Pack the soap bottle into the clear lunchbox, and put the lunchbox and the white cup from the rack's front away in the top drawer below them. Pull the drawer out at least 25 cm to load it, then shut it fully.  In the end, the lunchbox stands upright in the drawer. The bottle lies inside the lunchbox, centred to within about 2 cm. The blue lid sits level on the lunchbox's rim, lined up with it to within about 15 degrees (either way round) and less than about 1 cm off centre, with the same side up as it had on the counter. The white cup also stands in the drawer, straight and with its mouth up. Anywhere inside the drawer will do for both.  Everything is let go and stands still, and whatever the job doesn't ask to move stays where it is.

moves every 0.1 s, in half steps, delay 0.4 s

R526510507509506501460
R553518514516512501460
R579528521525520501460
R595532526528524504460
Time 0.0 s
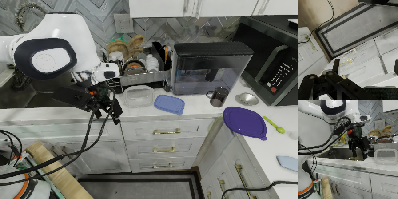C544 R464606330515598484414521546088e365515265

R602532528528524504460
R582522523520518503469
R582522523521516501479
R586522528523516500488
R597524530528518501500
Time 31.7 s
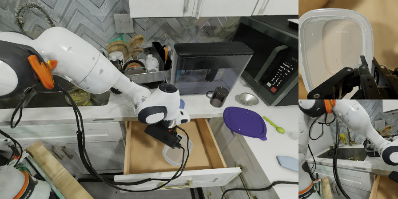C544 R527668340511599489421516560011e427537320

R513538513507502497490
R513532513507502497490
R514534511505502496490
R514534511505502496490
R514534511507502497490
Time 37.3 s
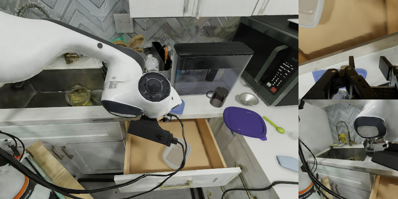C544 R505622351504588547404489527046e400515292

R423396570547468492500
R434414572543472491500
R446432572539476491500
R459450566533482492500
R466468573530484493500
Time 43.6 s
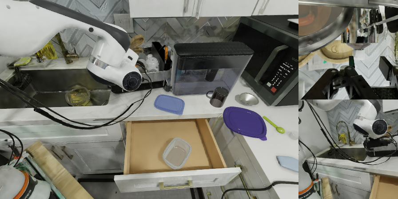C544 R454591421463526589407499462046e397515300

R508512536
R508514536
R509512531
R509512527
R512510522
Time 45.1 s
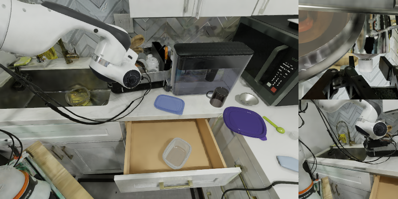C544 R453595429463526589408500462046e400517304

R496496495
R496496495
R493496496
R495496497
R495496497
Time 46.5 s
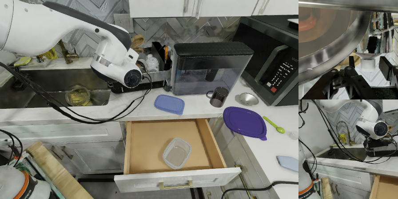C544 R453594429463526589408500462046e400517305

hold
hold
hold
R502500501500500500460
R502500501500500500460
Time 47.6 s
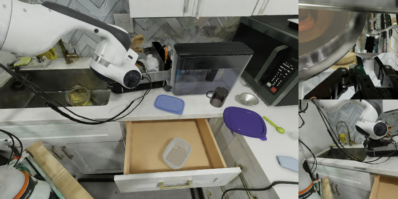C544 R453594429463526589408500462023e399517304

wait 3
R502478501
R502452501
R502412501
R503378499
R500358496
R498354492
R502372473490500496490
R510394454484502495490
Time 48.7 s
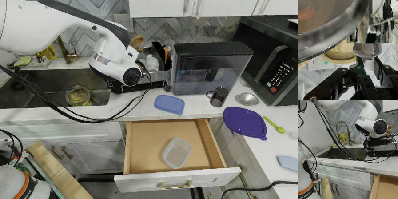C544 R454589429463524590407500462023e398516303

R519430432478506493490
R524456416475510491490
R527476408473512490490
R524490404473514490490
R524498402473514490490
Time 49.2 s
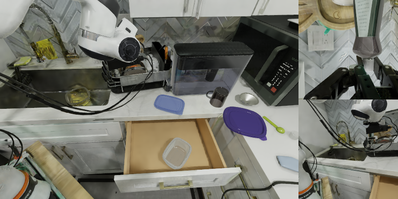C544 R454567427464526590407500462023e392513295

R523502399471516489490
R517502423476512492490
R524510428478514493490
R531520427477516495490
R540530424474518496490
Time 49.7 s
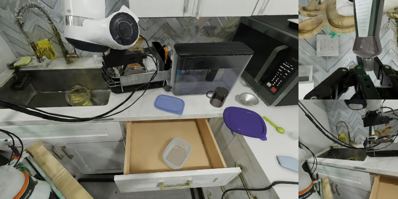C544 R459561412470539587405499467023e385512286

R551540426473520498490
R555546431472522499490
R559552435474522500490
R546540453479518499490
R549542455479518499490
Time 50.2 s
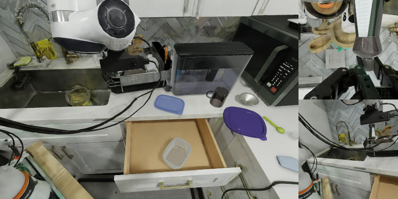C544 R465564396478553582403497476023e380512281

R556546455477520500490
R564554450476522501490
R555544461479516499490
R558548460479516499490
R562550456477518500490
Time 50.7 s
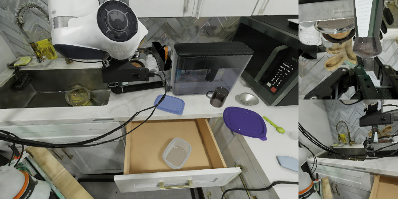C544 R474572385486563577401493487023e379512281

R571556450476520501490
R559544461478518501490
R564544462478518501490
R568544460477518500490
R576548453477520500490
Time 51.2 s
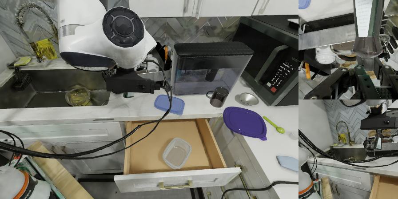C544 R481579378491570571401490497023e381512282

R567538464479516499490
R570540463479516499490
R574544464477518500490
R582548459474520500490
R571538469479516499490
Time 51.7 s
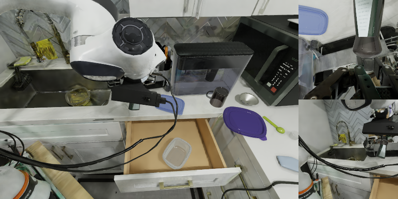C544 R491590368497578562401488510023e385512285

R575542474479516499490
R581546475478518501490
R589552471474520500490
R576542479479516499490
R583544481479516499490
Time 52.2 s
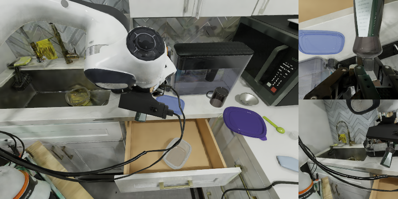C544 R500599360501585553403487522023e391512288

R587548481478516501490
R594554478475520499490
R582544485479516499490
R585546485479516499490
R588548484477516500490
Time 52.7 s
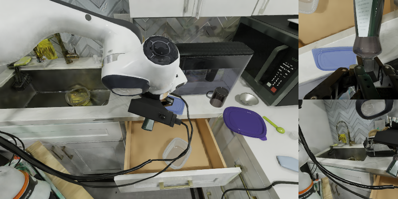C544 R509608355503590543406488533023e399514292

R596554478475518499490
R582542485479516499490
R587548486479516499490
R589550485478516498490
R596556482475518499490
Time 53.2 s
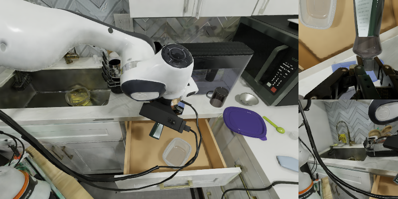C544 R520618350504595531411490543023e409518297

R580544489479514496490
R575552493480512497490
R574560494480512497490
R571562495482512498490
R565570498485508498490
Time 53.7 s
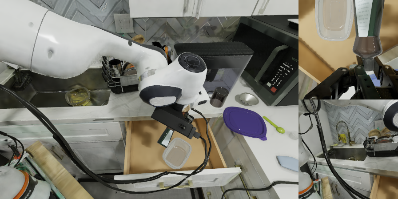C544 R531627345505598520416493554023e419524302

R556570502488504497490
R547562503490502494490
R542552508493502493490
R537532509493502493490
R531524510494500494490
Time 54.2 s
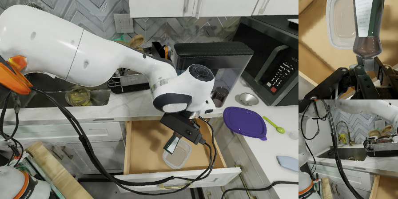C544 R539639343503599512420495560023e428531307

R530518512497500493490
R529516511497500493490
R529518511497500493490
R526518511497500493490
R528518512497500493490
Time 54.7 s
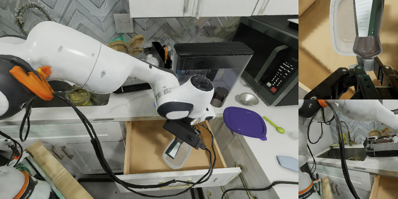C544 R541649342503599510420497561023e433537310

R528518512499500494490
R527512514499500494490
R525508513500500493490
R525502513500500493490
R522500514500500493490
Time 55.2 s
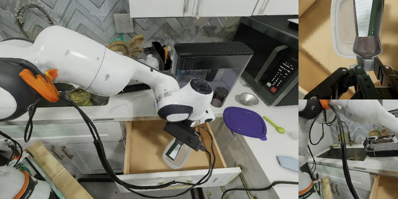C544 R542652342503600509421497561023e434538310

R522498514
R522498514
R518500513
R514500508
R507502504
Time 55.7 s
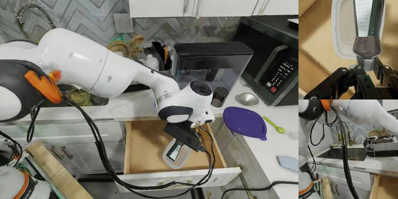C544 R543654342504600508421498561023e435539311

hold
hold
hold
hold
hold
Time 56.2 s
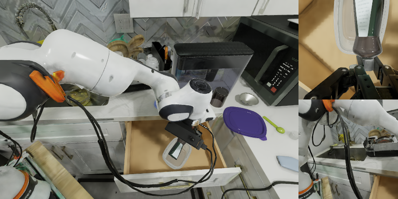C544 R545654343506599508420500560023e436540312

hold
R499516502
R501534503499500502490
R502564504498500503490
R506586506
R510594506495500504490
R512588507495500504490
R512564507
R512550507496500502490
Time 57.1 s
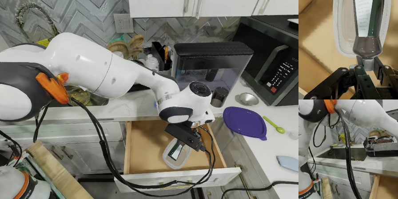C544 R545658343505600508421500561023e437542313

R511538505494500501490
R510530504
R506526501494500501490
R504524500495498504490
R504522498495498504490e514522500
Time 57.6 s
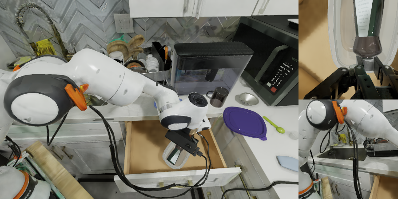C544 R545672344503600505421499561023e442551316

R504520498495500504490
R500520496494500506490
R499520494494498506490
R499516494494498506490
R497512493494498506490
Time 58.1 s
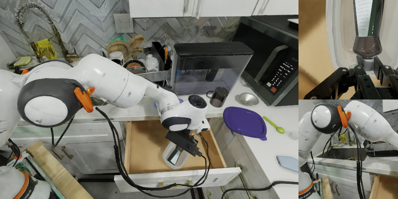C544 R546676345503600503421500561023e443554318

R497506493494498506490
R498502492495498504490
R498500492495498504490
R496498491495498504490
R495498492
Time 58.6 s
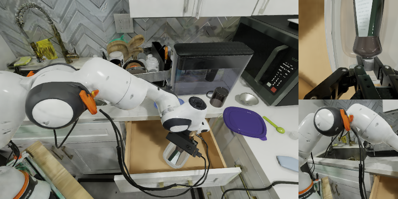C544 R547680345502600502421500562023e445557319

R499500494
hold
hold
hold
hold
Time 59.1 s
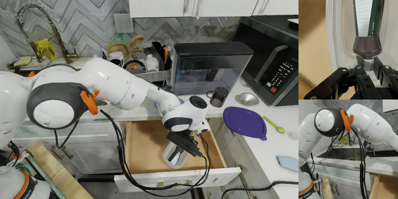C544 R547680344500600500421500561023e445558318

hold
hold
hold
hold
R500500500500500500514
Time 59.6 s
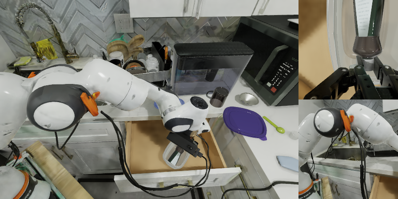C544 R547680344500600500421500561023e446558318

R500500500500500500510
R500500500500500500510
hold
hold
hold
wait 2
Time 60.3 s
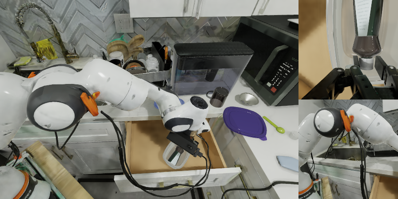C544 R547680344500600500421500561033e446558318

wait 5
R500484500
R500468500
R498442499
R497420498
R491400499498510499495
R485390498498518499495
R476386501497530501500
R467388500499540502500
R461392499499548502500
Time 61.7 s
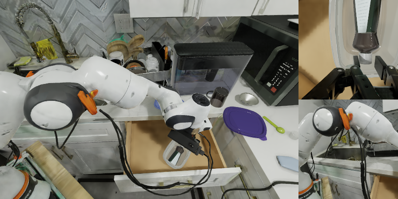C544 R548675345500600501421499561031e445556317

R456394499499552502500
R454396498499554502500
R453396499500554500500
R453398499500554500500
R451400500500554500500
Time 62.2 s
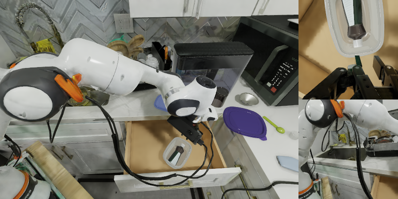C544 R547656346500600500436500577027e439547317

R447410509501554503500
R443422519501554503500
R440440540501554503500
R436456554499554502500
R433468567499554502500
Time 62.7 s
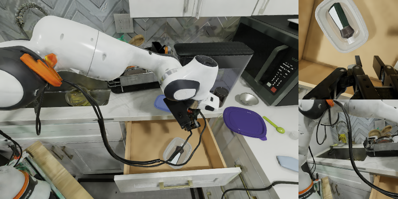C544 R544639348501600500463500593027e432540316

R434474565500552500500
R446482544500538500500
R451482533500532500500
R459484524500530500500
R461484521500528500500
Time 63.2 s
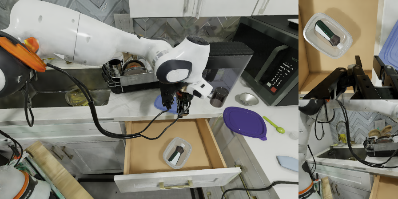C544 R536627359500600500500500600027e426535318

R462484519500524500500
R468486510501516503500
R470488507501514503500
R472488504501512503500
R474488505502512501500
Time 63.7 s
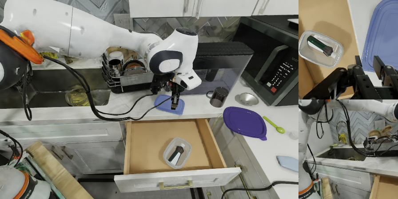C544 R531625368501600500521500598027e422533321

R472488506502512501500
R471486508502512501500
R471488508502510501500
R475490503502508501500
R478490498
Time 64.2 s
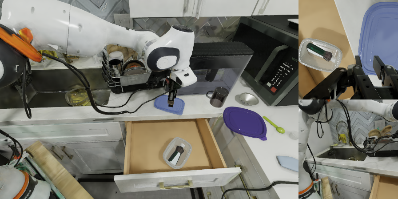C544 R529624371500600500530500596027e421533322

R481492493
R482492491
R482492491
R481492493
R481494493
